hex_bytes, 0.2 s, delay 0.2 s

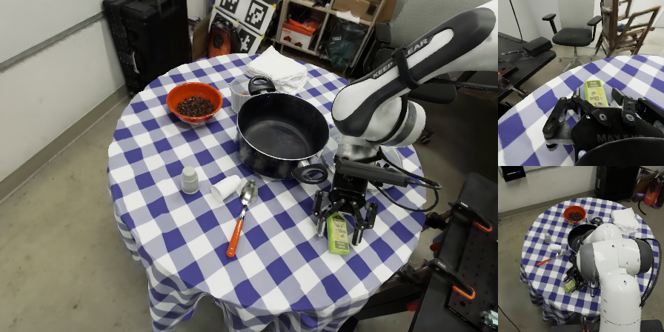R 268 552 213, -16 56 -81, -98 1 20, 71. Camera 573, 9 80 59, 99 -11 0

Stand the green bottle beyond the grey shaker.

7DE8007D08107FE802261
